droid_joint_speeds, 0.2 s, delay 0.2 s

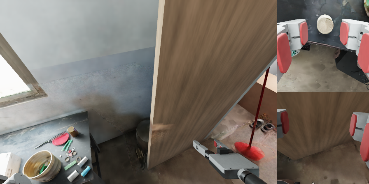R joints -143 86 -121 134 -49 -43 -145, 382 -408 158, 74 0 -67, 1 -100 1, 106. L joints -99 -86 38 -99 5 108 19, 148 656 64, 0 1 -100, 53 -85 0, 61. Torso joints 265. Base. Camera 78 2 892, 72 0 -70, 0 -100 0

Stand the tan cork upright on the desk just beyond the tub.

[0.00, 0.00, 0.00, 0.00, 0.00, 0.00, 0.00, 0.00, 0.00, -0.01, 0.00, 0.07, 0.00, -0.09, -0.02, 0.44, 0.000, 0.000, 0.000, 0.00]
